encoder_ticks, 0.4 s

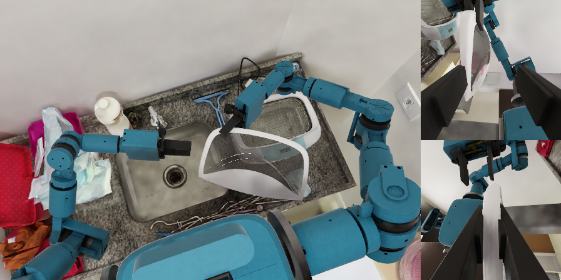R joints 147 -59 7 68 -13 86 -14, 340 -164 329, -52 84 14, -17 5 -98, 10. L joints -111 -100 125 -113 -78 81 -47, 318 -46 367, -35 -93 -10, -4 -8 100, 50. Camera 58 -28 1241, 29 -9 -95, -31 -95 0
3719,1380,2131,2820,1901,3028,1889,10,789,908,3466,762,1162,2968,1510,50

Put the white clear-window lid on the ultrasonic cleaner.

3718,1381,2132,2816,1902,3031,1884,0,889,893,3463,872,1059,2893,1714,41
